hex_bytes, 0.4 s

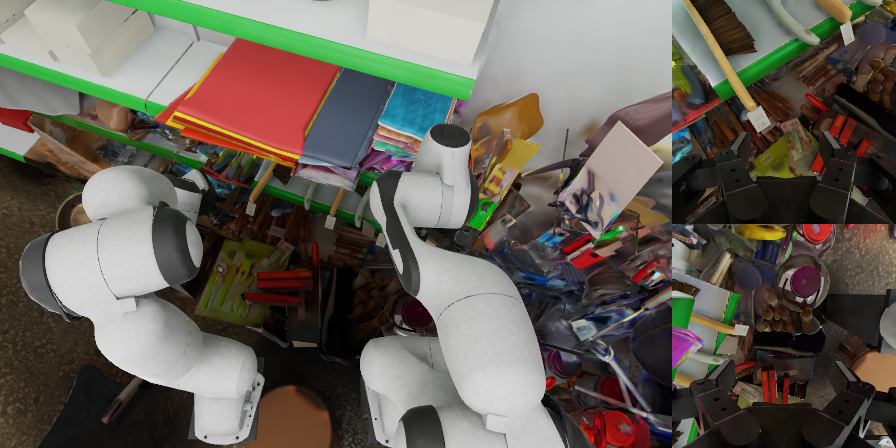R 198 850 441, -1 100 -2, -2 -2 -100, 85. L -311 1023 587, 47 82 33, 55 3 -84, 61. Camera 1492, 1 89 46, 100 -1 0

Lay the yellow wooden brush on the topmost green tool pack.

80080080080080080000381D6EAA299FC9C25925A4
